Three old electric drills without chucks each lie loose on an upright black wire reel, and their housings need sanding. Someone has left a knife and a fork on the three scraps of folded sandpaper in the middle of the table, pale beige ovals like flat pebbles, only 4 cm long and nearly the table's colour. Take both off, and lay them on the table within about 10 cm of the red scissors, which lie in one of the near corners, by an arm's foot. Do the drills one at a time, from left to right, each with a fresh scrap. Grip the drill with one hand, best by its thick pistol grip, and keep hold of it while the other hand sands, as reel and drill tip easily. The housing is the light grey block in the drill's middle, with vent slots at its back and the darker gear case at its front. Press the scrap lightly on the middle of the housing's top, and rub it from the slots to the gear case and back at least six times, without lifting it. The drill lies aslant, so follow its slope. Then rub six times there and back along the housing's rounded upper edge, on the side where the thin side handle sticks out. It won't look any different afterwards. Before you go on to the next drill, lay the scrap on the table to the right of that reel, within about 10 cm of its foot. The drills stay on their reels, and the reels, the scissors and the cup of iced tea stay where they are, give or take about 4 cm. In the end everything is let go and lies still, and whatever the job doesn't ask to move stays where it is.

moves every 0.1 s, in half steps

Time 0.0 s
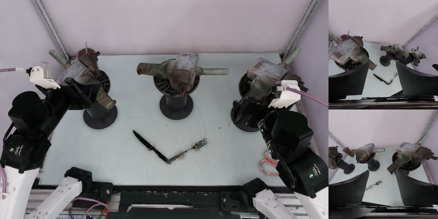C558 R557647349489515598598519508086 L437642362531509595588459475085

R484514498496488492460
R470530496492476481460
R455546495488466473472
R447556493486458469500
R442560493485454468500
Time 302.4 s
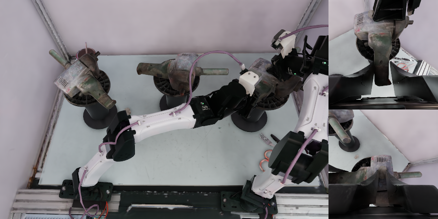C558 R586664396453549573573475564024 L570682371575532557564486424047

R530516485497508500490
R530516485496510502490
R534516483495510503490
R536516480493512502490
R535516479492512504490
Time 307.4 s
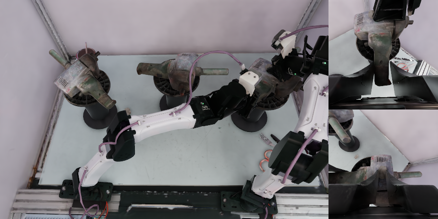C558 R587664395453549573573475564024 L570682371575532557564486424047

R528516487497508500490
R530516488494510501490
R532514485493510502490
R535514479493512502490
R533514478493512505490
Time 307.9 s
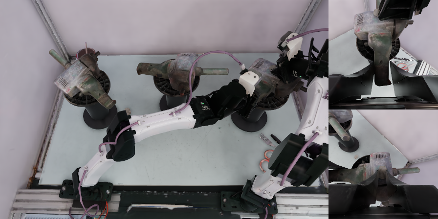C558 R590663393454547575575476561024 L570682371575532557564486424047

R531514476493512505490
R531516476492512507490
R529516477491510508490
R526516477491510508490
R524516476491510508490
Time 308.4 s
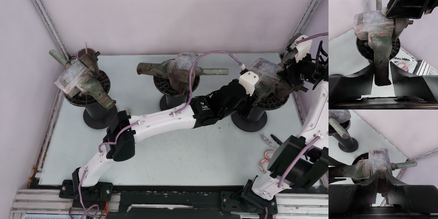C558 R594661390456545578578477558024 L570682371575532557564486424047

R525514474491512508490
R524516476490512510490
R511518489491506505490
R499520502490502503490
R493522509491498498490
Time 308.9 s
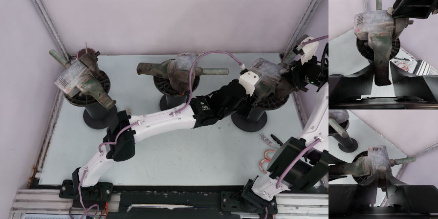C558 R596661387458544579581479555024 L570682371575532557564486424047

R489522514491498498490
R485524519491496495490
R481526524492496494490
R489524527492496494490
R495524529493498492490
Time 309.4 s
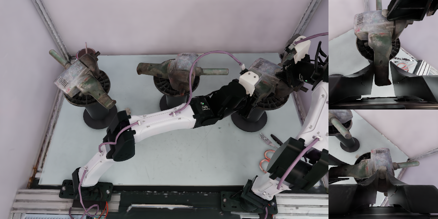C558 R592662389455546576578479559024 L570682371575532557564486424047

R496524530495498491490
R497522533496496489490
R496522535496496489490
R497520536496496489490
R499520537496498489490
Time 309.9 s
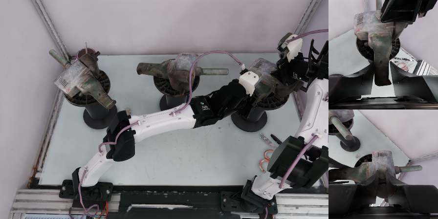C558 R589663391454549575576478561024 L570682371575532557564486424047

R497522539494498488490
R497522539494498488490
R497522539493498487490
R497522539491498488490
R499524537491500488490
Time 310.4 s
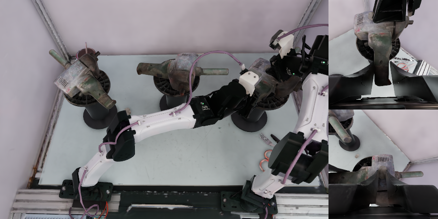C558 R585664396454552572573476564024 L570682371575532557564486424047

R498524534491500488490
R497524533491500488490
R496526535490500487490
R496526535489500489490
R495526532489500489490
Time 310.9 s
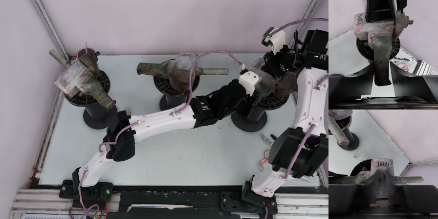C558 R582665400455556570570474566024 L570682371575532557564486424047

R496526530489500489490
R500526526492500491490
R509522515495502493490
R518518504497504498490
R524516499498504499490
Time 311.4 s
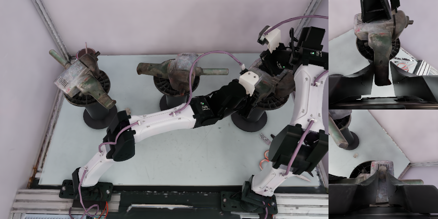C558 R581666401455558568569474567024 L570682371575532557564486424047

R526514493500504500490
R530512488500504503490
R534512483500506503490
R536510480500508503490
R536512480502510501490
